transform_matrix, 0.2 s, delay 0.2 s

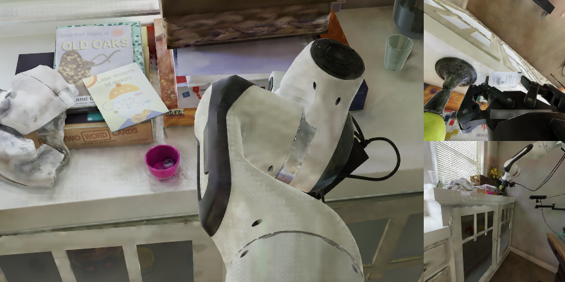R 632 -289 3, 28 13 -95, -40 92 1, 88. Camera 88 -14 770, 63 -23 -74, -34 -94 0
matrix: -0.874 -0.398 0.280 0.632 -0.377 0.917 0.127 -0.289 -0.307 0.006 -0.952 0.003; gripper: 0.088

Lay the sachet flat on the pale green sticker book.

matrix: -0.873 -0.399 0.281 0.630 -0.379 0.917 0.126 -0.286 -0.308 0.004 -0.951 0.007
